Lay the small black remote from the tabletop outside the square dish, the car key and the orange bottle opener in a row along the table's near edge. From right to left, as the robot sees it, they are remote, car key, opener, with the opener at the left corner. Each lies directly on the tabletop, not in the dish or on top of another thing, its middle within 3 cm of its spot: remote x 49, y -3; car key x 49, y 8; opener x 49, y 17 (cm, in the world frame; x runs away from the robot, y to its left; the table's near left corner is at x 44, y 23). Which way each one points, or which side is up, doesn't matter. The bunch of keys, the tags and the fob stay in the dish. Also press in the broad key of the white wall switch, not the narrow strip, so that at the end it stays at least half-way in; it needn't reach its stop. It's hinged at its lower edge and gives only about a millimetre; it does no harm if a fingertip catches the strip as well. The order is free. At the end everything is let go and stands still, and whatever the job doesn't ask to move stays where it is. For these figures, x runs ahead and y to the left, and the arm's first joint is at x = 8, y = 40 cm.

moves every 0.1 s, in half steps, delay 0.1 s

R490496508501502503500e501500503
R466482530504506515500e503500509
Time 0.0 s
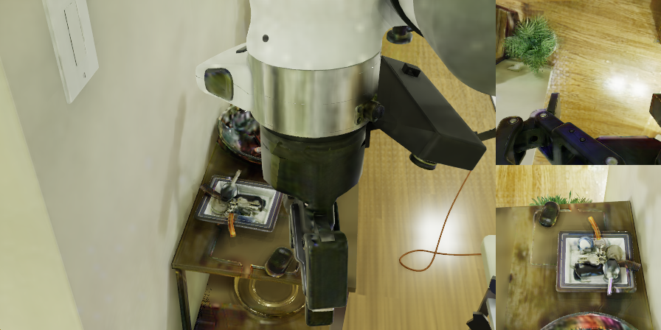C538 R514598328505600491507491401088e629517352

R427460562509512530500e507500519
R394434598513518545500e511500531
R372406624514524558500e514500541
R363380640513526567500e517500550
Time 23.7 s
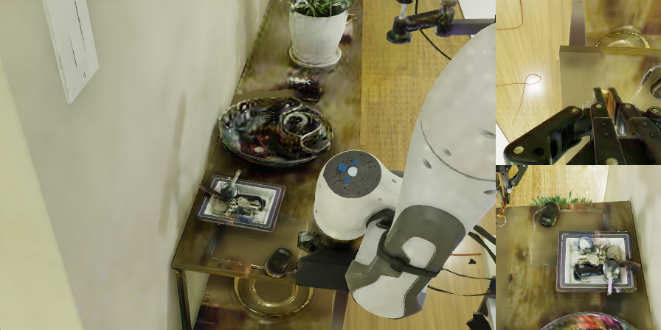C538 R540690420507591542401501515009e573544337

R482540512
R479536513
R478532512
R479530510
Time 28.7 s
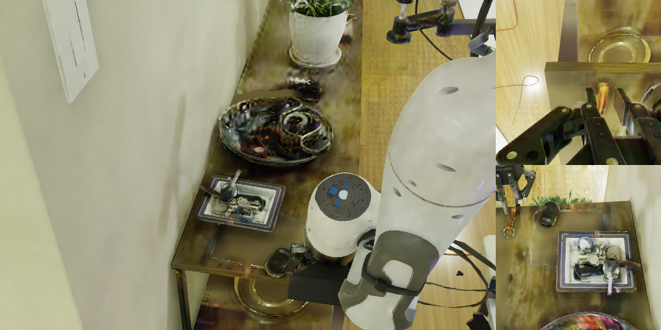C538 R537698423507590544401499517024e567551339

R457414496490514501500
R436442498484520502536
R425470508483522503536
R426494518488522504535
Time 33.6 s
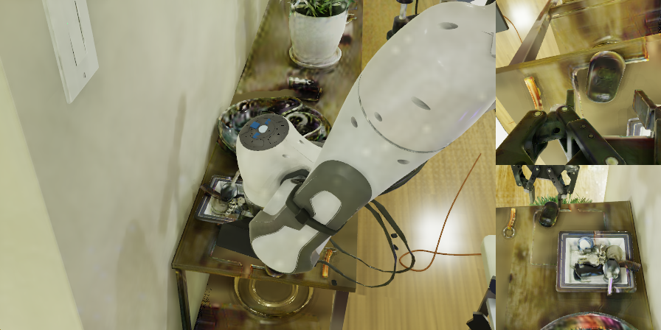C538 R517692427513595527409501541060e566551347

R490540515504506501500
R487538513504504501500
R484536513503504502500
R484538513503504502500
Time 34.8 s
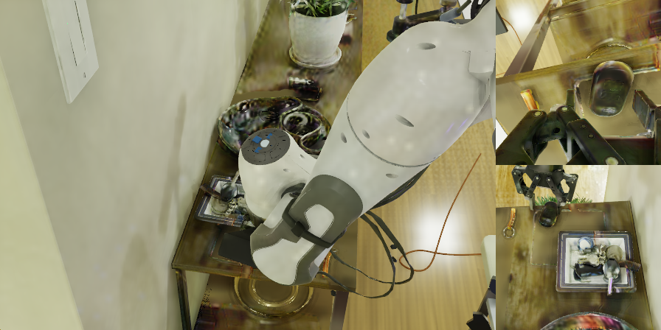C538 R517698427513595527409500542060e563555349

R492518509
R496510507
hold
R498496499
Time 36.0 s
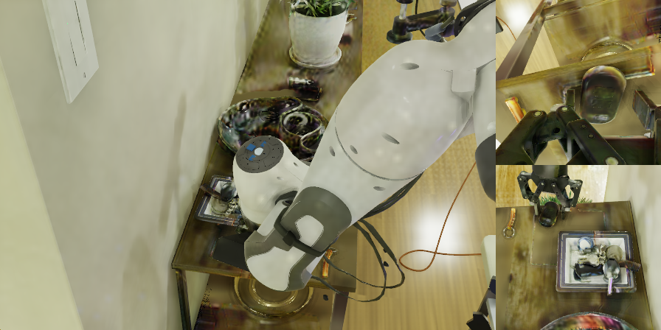C538 R515701429513595529410499543060e561558349

R507496497
R507498497
R507500497
R506500499
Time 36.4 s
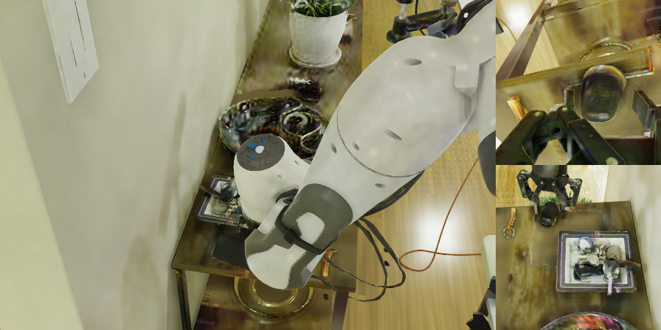C538 R516700429512595528410499543060e562557349

hold
hold
hold
hold
R498500499501500498460
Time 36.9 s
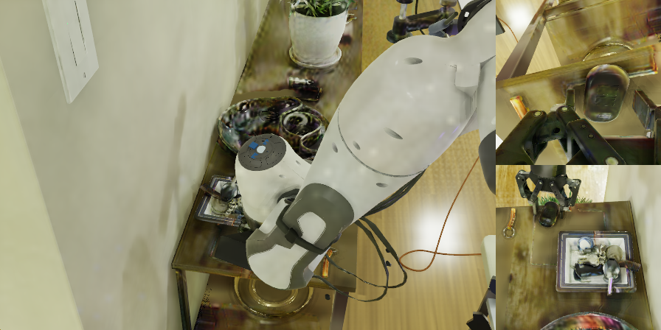C538 R516700428513595528410499543060e562557349

R498500499501500498460
R498500499501500498460
R500500500501500498460
R499500502501500498461
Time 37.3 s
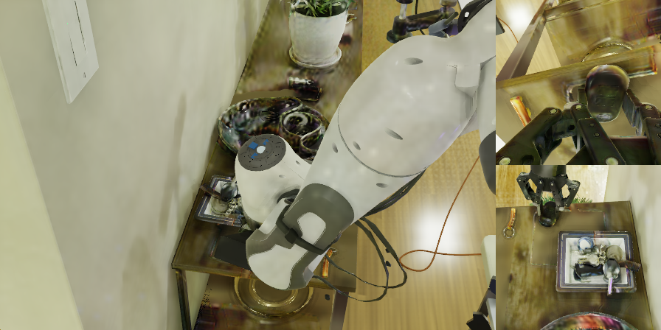C538 R516700428513595528410499543040e562557349

R499500502501500498461
R501500503501500498461
hold
R498500503
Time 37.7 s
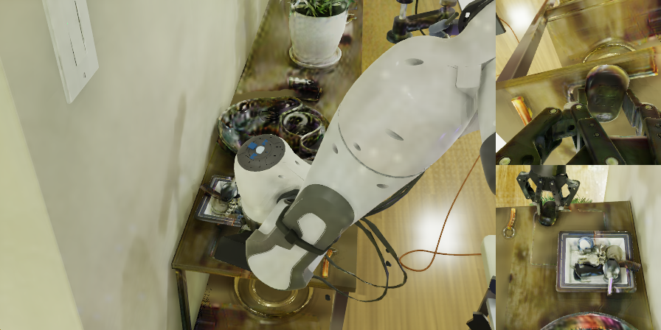C538 R516700428513595528410500543040e562557348

R498500503
R498502503
R498478503
R498454503
R503432507
R506416506
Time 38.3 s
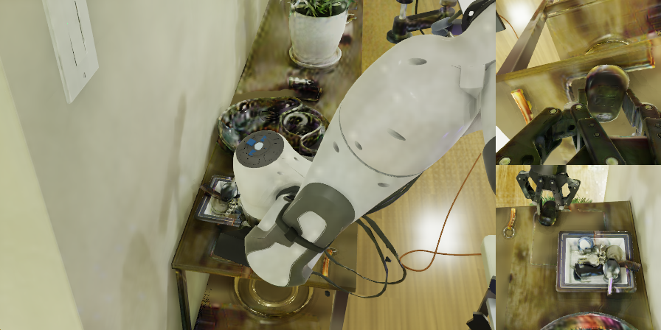C538 R516697429514595529410500543040e563556348

R527430525497496501490
R548450544496490502490
R555474547494488501490
R560490557496486502490
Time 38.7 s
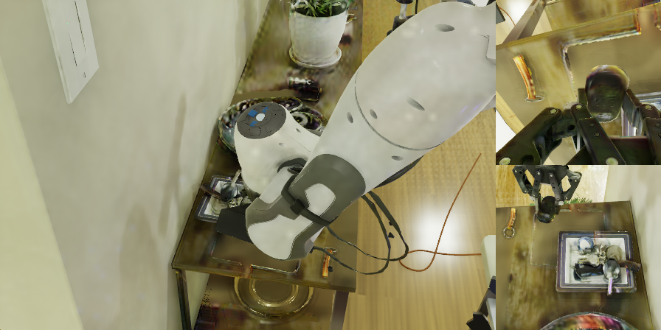C538 R518688434514594530409500542040e566551348

R558496568496484502490
R550498565498484503490
R549500564497482505490
R548500566497482505490
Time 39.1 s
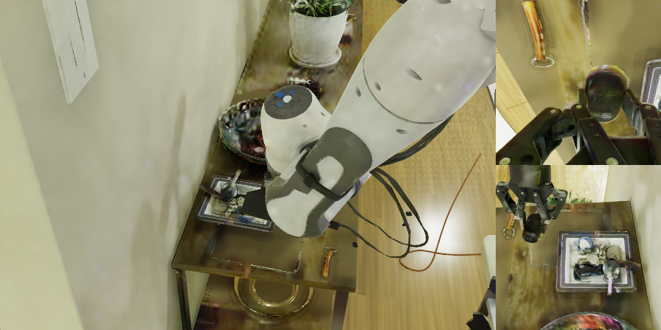C538 R527687445513594531407501538039e567549355

R545498559495482504490
R545496562495482504490
R545496566497482505490
R541496561497482505490
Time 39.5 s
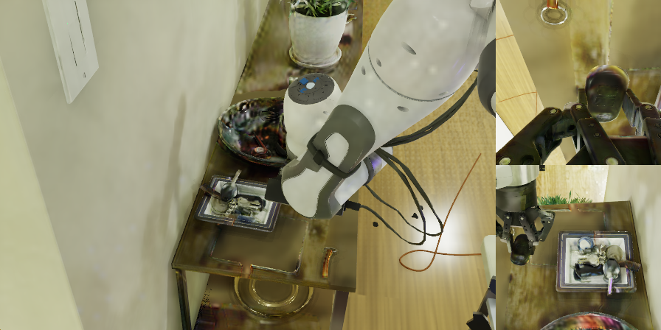C538 R535688456512594531405502532039e568549364

R544496563497482505490
R543496565497482505490
R538494562498484506490
R538498569498482506490
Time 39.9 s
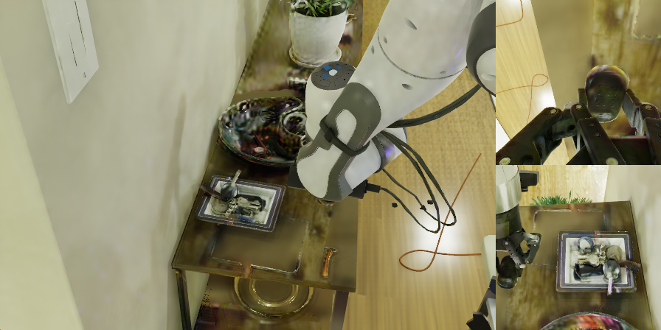C538 R544689466511595531403502526039e570548373

R534500568498482506490
R527502561498484506490
R513516549498488506490
R499526533500490507490
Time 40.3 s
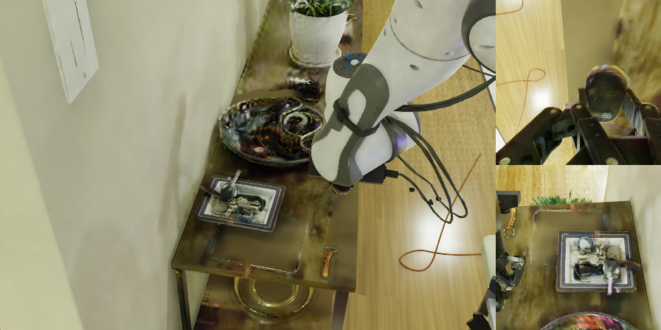C538 R551690476509595530402502521039e574548382

R488530521501492506490
R484534516502492504490
R486534514503494502490
R484534516503494502490
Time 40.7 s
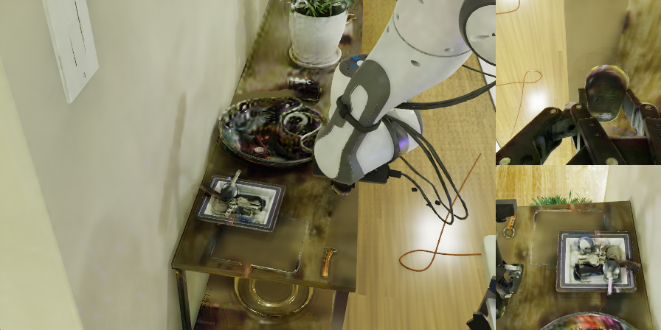C538 R552693477507595529402501519039e575549387

R488532518503494502490
R489526517
R489524519
R488524518
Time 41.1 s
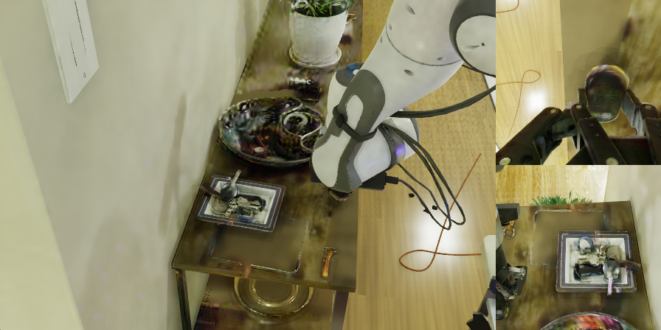C538 R551696477507595530402502518039e574552388

R486524517
R487520516
R490516515
R493512514
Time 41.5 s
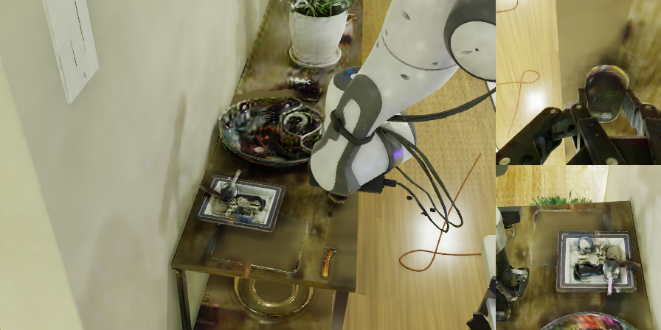C538 R550698478507595530401502517039e573554389

R493508514
R493508514
R491508513
R495508511
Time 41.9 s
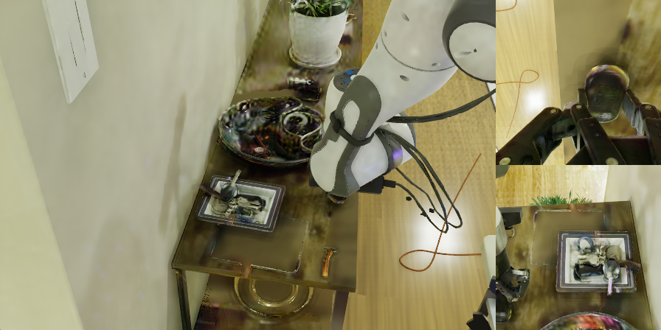C538 R550699478506595530401501517039e573554389

R497506508
R498504506
R497500501
hold
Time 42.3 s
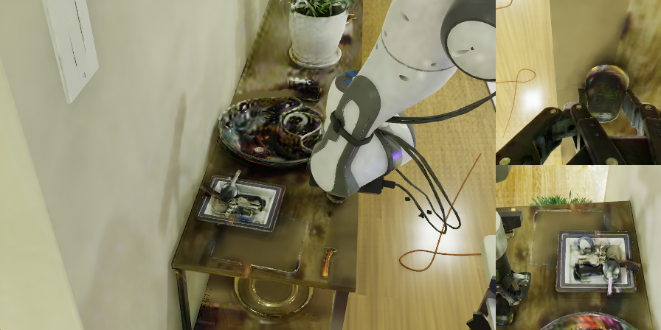C538 R550700480505595531401500516039e573555391

R498498496
hold
hold
hold
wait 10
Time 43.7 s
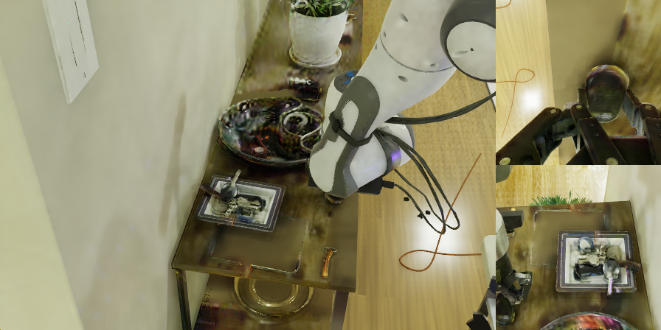C538 R549700479505595531401500516039e573555391

R504498501
R504498501
R504498501500500500515
R503498499500500500515
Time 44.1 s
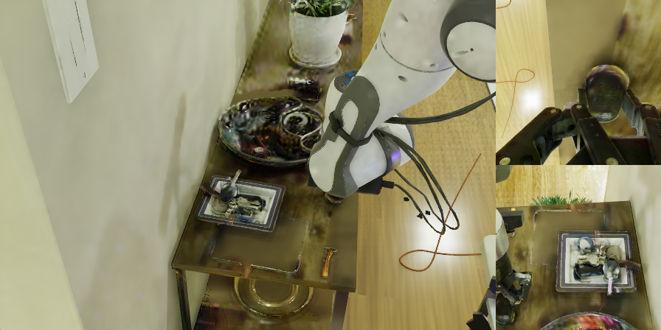C538 R549700480505595531401500516039e573555391

R502500497500500500515
R501500498500500500509
hold
hold
